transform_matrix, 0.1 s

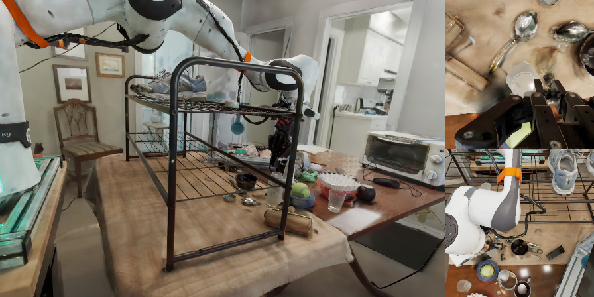R 722 -53 138, -19 5 -98, 14 99 3, 17. Camera 201 -661 358, 45 86 -23, 89 -45 7
matrix: -0.971 0.140 -0.195 0.722 0.132 0.990 0.054 -0.053 0.200 0.026 -0.979 0.138; gripper: 0.017

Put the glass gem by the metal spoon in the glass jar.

matrix: -0.980 0.088 -0.177 0.715 0.089 0.996 0.004 -0.073 0.177 -0.012 -0.984 0.146; gripper: 0.000
